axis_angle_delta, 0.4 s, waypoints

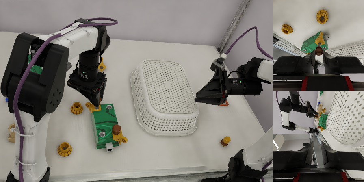R 240 -201 188, 23 94 -26, 18 -30 -94, 31. L 287 124 108, -3 1 -100, 89 -45 -3, 26. Camera -249 190 731, 66 -24 -71, -15 -97 19

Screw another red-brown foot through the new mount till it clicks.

right position: 0.0 0.0 0.0; gripper: 3.1
left position: 0.1 -0.1 0.4; rotation: -0.30 -0.68 0.67 1.4; gripper: 0.0
